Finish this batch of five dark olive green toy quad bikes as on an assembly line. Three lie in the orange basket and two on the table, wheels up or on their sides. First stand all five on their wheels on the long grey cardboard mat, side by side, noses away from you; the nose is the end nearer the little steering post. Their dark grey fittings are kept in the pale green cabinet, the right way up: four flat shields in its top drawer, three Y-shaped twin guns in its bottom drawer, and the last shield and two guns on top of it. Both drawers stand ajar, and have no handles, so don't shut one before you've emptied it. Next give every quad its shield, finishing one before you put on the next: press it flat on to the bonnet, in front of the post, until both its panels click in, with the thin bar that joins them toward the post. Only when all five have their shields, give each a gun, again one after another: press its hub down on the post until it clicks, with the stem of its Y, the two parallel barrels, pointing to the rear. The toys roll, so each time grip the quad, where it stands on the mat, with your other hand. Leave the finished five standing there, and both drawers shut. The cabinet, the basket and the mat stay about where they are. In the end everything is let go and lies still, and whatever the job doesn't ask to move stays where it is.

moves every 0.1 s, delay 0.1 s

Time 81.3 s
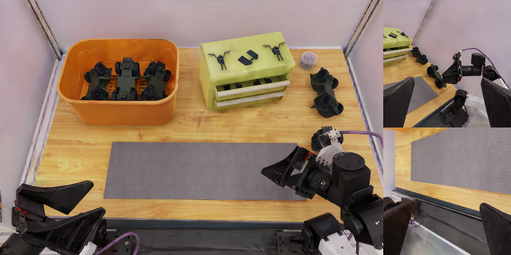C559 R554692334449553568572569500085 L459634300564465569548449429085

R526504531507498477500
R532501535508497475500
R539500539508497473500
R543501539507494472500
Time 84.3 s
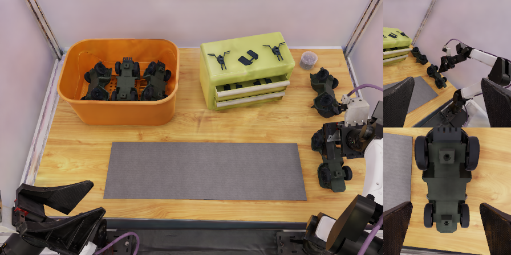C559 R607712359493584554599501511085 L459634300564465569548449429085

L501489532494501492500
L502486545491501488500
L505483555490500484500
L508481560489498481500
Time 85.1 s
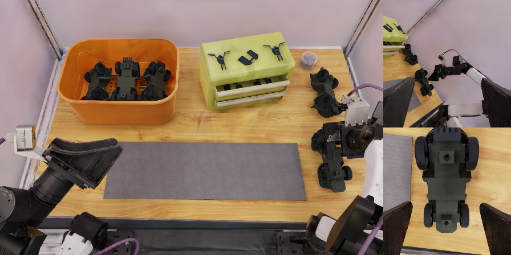C559 R607712359493584554599501511085 L467635328561473575533423445085

L529495548488498470500
L526499546488494469500
L524504540487492468500
L523508529487493468500
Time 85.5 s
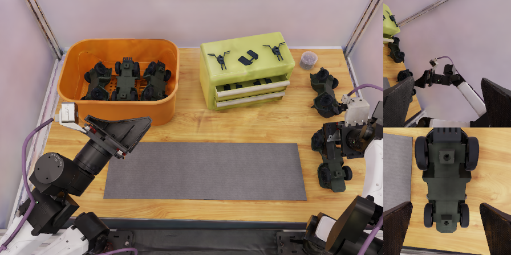C559 R607712359493584554599501511085 L482644346557478579514408464085

L520510520488494468500
L515511513488493468500
L510511507489493469500
L506511501490494471500
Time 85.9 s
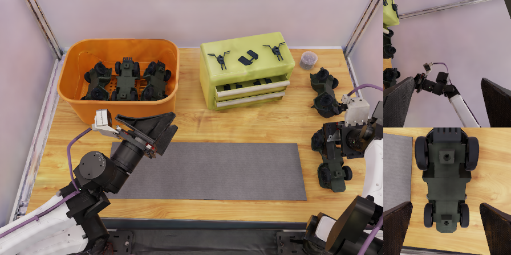C559 R607712359493584554599501511085 L493657350551482584497402480085

L500509499491494472500
L496508498492494475500
L493502496494495477500
L492498497495495480500
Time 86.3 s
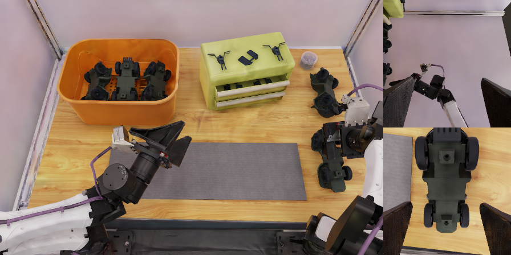C559 R608712359493584554599501511085 L497666350545484588482402491085

L491495498497496485500
L491492499499497488500
L492491499500498492500
L494493499500499494500
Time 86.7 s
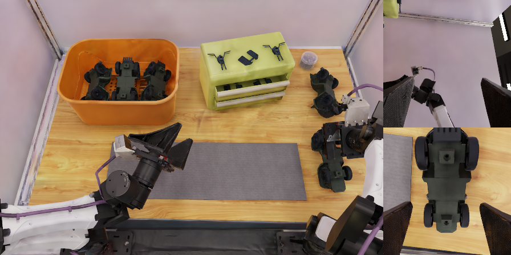C559 R608712359493584554599501511085 L496666350541482590473404493085

L496495498500500496500
L497495498501500497500
L497495498
L497496498
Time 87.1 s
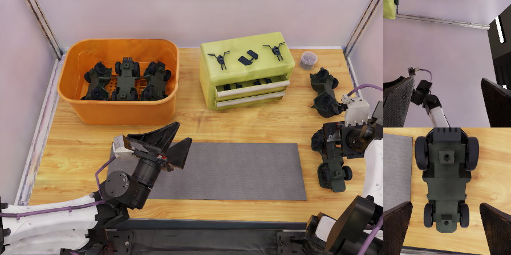C559 R608712359493584554599501511085 L496665350540481590471405493085

L498498499
L498498499
L499498499
hold
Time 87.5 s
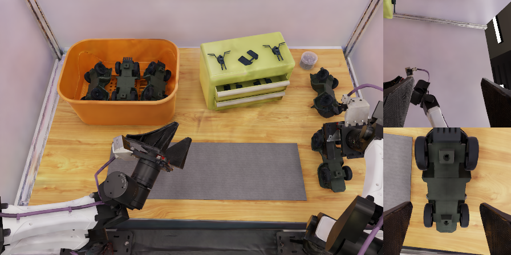C559 R608712359494584554599501511085 L495665349540480590470405492085

hold
hold
hold
R500511500
R500521501499499500500
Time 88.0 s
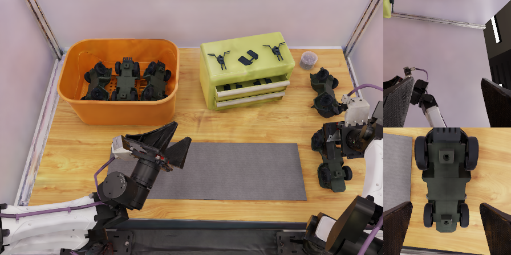C559 R608712359494584554599500511085 L495664349540480589469405492085

R499531502
R500535504
R501536508
R500536512
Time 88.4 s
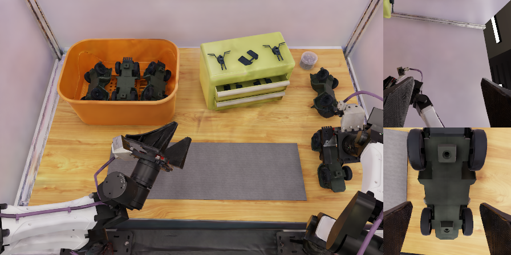C559 R608721359493585553599502510085 L495664349540480589469405492085

R500525511
R500513510
R500503508
R499501505
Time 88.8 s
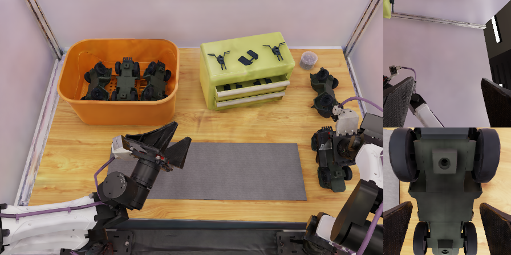C559 R608727361494584553599501511085 L495664349540480589469405492085

R498503502
R497503501
R497504500
R497504499
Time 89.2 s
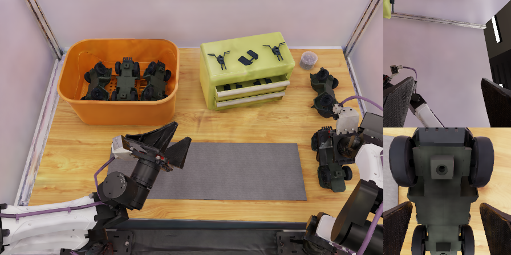C559 R608727362494584554599500511085 L495664349540480589470405492085

R498504498499500501460
R499502498499500501460
R500501499499500500460
R500501499499500500460
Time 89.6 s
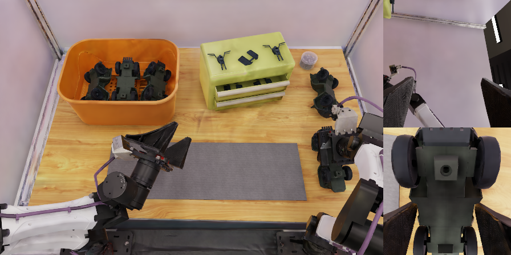C559 R608728362494584554599501511072 L495664349540480589470405492085

R500501499499500500460
R500501499499500500460
R500488499501500500490
R500477500503500500490
R495464500503500502490
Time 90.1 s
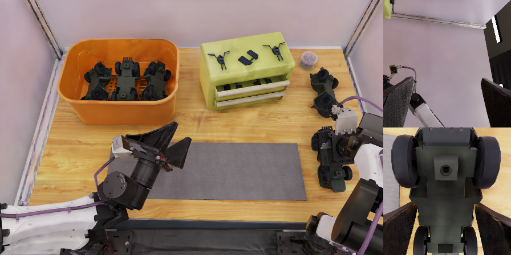C559 R607727361493584553599501511072 L495665349540480589470405492085

R490453501504499504490
R481446506504499508490
R470448507503498512490
R463456504500497515490
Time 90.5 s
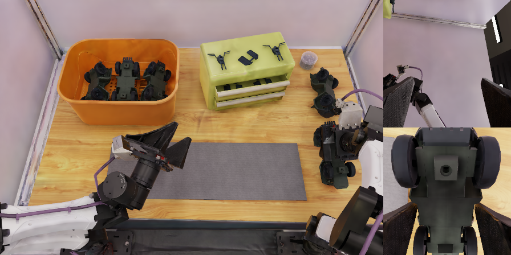C559 R605716362491584554599504511073 L495665349540480589470405492085

R457460501498497517490
R456461501497497518490
R454461502496497519490
R463469501497498516490
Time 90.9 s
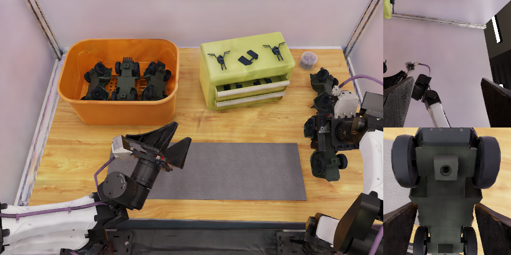C559 R594707364478583551598517514073 L495665349540480589470405492085

R463469500496498517490
R461467500496498518490
R456461503496497519490
R463465503498497516490
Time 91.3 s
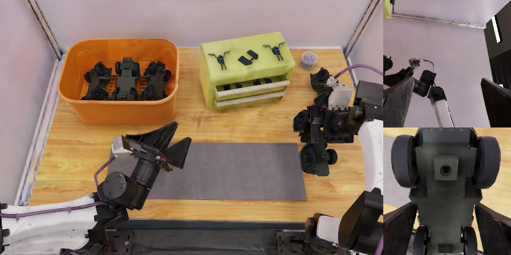C559 R585701365467582546594530514073 L495665349540480589470405492085

R463465500497498517490
R462465499496498518490
R456460501495497520490
R462465501497497517490
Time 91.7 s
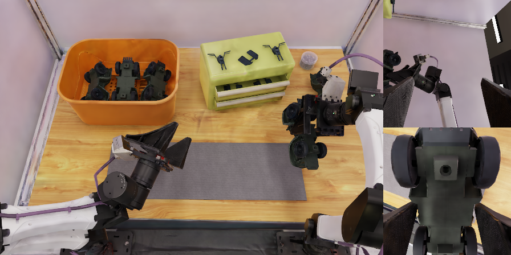C559 R575694367457580542590541514073 L495665349540480589470405492085

R462464499497497518490
R461463498496497518490
R456458499495496520490
R462463499497496517490
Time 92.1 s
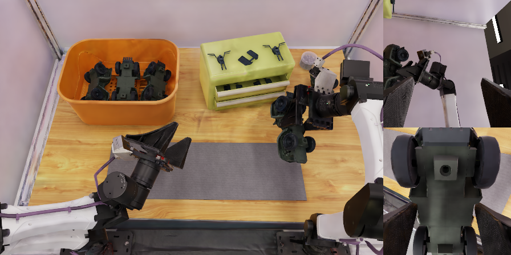C559 R566687368446576537584553514073 L495665349540480589470405492085

R462463498497497518490
R461462496496497519490
R456457498496496521490
R463461498497497518490
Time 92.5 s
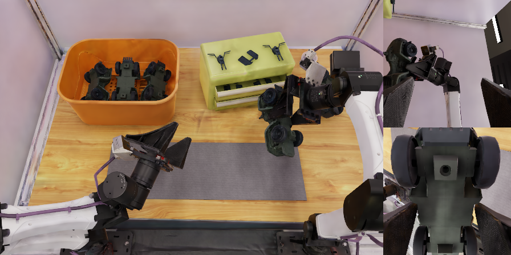C559 R556680369436570533576563513073 L495665349540480589470405492085

R462461497497497519490
R461460498497497520490
R455455500497496522490
R463459502500496519490
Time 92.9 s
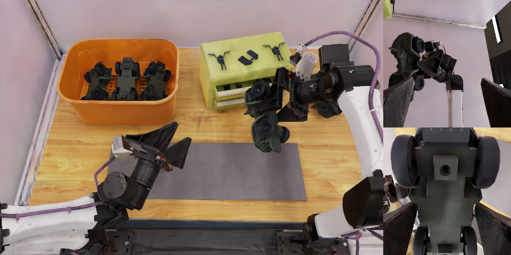C559 R547675368429564528569572509073 L495665349540480589470405492085

R463457502500497520490 L507497501
R462456501500497521490 L514495502
R458453500500496522490 L520491503
R464457500501496519490 L515481502501500496500
